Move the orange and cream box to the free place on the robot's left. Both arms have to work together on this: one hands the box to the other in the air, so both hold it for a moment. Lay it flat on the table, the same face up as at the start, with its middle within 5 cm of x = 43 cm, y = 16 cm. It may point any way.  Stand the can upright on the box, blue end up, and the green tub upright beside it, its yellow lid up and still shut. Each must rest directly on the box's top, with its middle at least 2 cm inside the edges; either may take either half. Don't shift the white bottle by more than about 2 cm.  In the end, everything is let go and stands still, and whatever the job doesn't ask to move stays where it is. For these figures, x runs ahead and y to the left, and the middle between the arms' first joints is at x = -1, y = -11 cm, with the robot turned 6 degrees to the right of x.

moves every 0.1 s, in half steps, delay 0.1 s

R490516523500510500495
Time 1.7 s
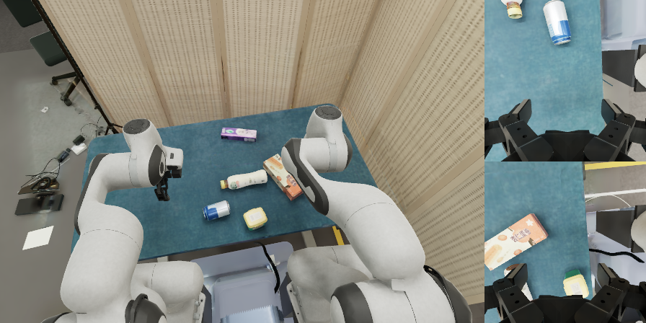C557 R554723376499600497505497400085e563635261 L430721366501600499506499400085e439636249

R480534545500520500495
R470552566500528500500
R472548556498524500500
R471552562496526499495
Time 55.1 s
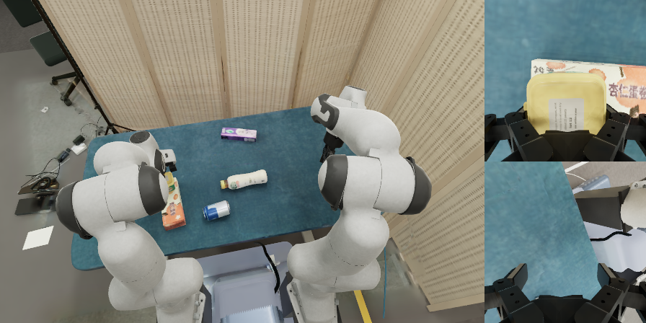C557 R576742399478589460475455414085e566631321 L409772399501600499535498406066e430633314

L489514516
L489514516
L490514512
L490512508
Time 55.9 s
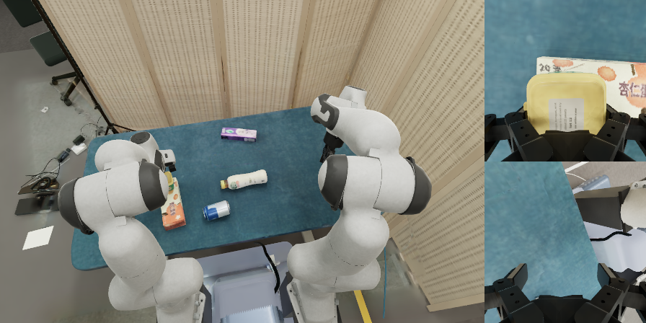C557 R576742399478589460475455414085e566631321 L407774401500600500535500406066e429634317

L504494499
L502496498
L503496496
L503496496
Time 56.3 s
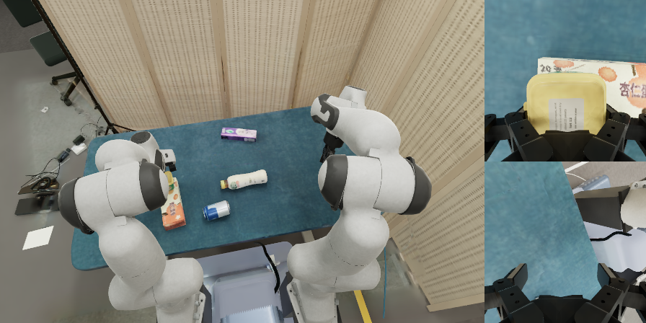C557 R576742399478589460475455414085e566631321 L407774401500600500534500406066e429634317

L501496496
L501496496
L501496496
L501504496
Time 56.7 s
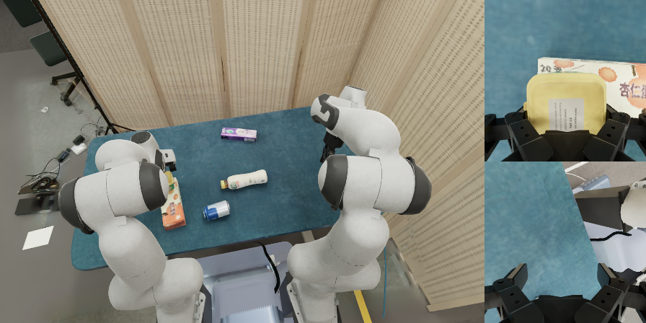C557 R576742399478589460475455414085e566631321 L407774401500600500535500406066e429634317

L503510494
L503510494500500500519
L503510494500500500519
L501510496500500500519
L501508496500500500513
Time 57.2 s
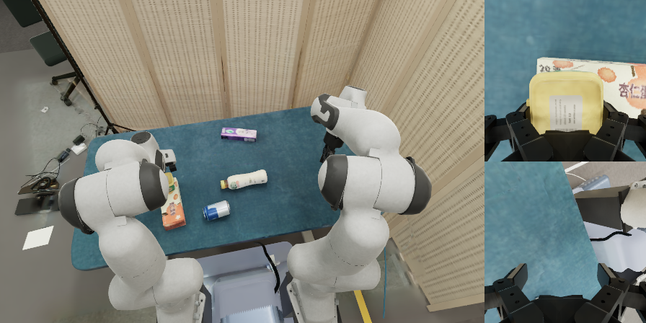C557 R576742399478589460475455414085e566631321 L407775401500600500535500406080e429634317

L501508496500500500505
L500508498
L500506500
L500504500
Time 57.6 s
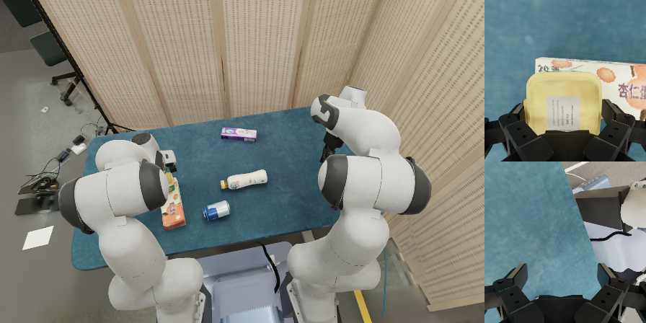C557 R576742399478589460475455414085e566631321 L407775400500600500535500406085e429634317

L500504502
hold
hold
hold
hold
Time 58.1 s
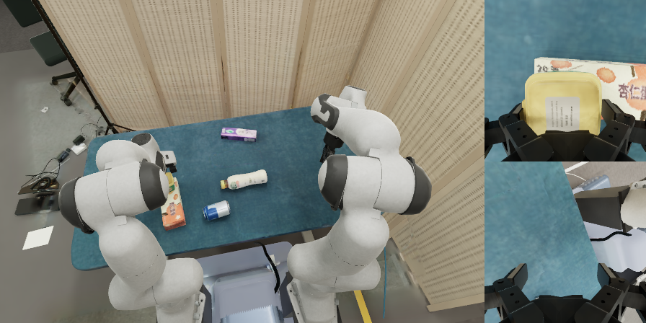C557 R576742399478589460475455414085e566631321 L407776400500600500535500406085e429634317

hold
L500478500
L503456496
L503428496
L503406492
R473506493503496494500 L495400485
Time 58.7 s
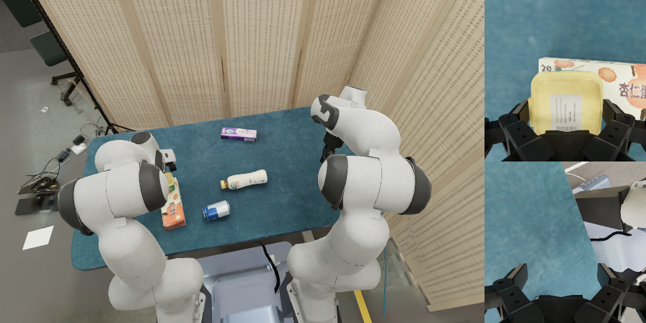C557 R576742399478589460475455414085e566631320 L407771402499600501535502406085e430633314

R444514486506490491500 L483404479
R419520478510486488500 L475412471
R429520479511488486500 L479436472
R428520473513488484500 L463446465
